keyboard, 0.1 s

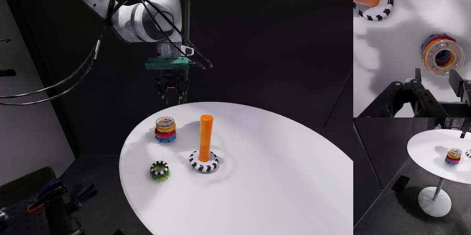R -21 242 574, 2 100 -2, -98 2 17, 47. Camera 428, -1 48 88, 100 2 0

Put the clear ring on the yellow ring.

> x1
